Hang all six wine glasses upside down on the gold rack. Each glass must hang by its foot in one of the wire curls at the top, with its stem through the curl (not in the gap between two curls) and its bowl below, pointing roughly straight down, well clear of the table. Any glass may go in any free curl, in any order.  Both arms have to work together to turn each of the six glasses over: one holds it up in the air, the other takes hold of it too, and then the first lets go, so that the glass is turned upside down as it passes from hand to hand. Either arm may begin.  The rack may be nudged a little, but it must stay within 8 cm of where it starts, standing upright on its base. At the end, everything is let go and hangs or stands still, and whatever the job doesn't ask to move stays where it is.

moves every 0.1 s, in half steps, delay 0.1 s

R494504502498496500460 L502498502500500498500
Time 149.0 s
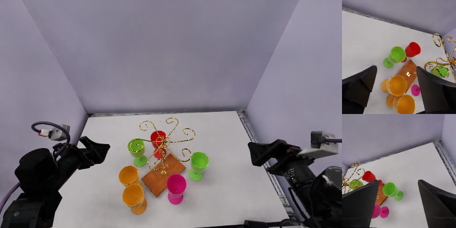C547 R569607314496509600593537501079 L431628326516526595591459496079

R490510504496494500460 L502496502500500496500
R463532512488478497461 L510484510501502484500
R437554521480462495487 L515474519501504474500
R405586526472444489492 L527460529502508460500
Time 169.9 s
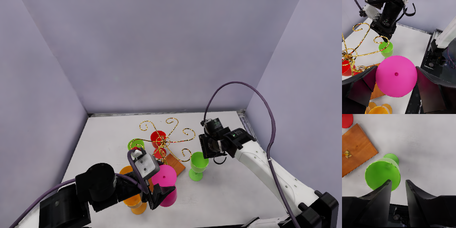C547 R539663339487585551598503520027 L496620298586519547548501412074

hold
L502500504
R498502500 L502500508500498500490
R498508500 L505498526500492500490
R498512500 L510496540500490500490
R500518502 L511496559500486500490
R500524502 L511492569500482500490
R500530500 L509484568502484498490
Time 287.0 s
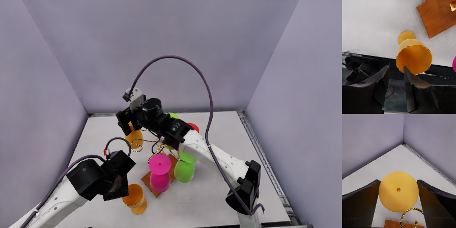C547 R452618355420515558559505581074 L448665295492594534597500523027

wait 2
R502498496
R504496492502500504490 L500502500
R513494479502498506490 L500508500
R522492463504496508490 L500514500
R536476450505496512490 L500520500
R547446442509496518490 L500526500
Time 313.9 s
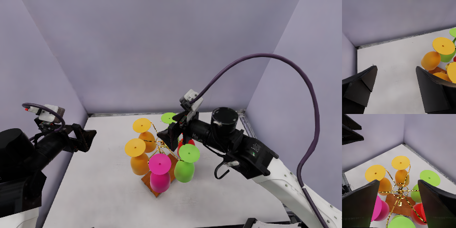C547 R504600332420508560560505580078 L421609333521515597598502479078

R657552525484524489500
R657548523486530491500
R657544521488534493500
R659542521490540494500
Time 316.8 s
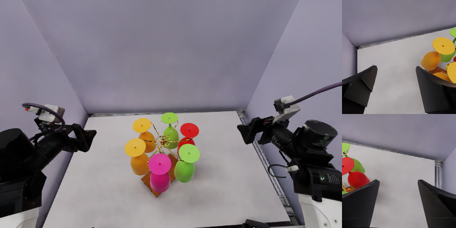C547 R567608339468514594595503532078 L421609333521515597598502479078

hold
hold
hold
hold
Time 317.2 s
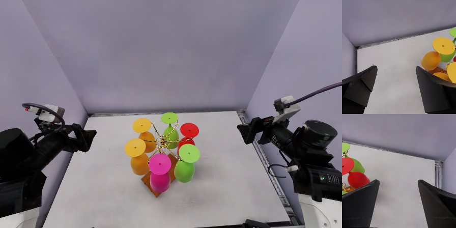C547 R567608339468513594595503532078 L421609333521515597598502479078

done
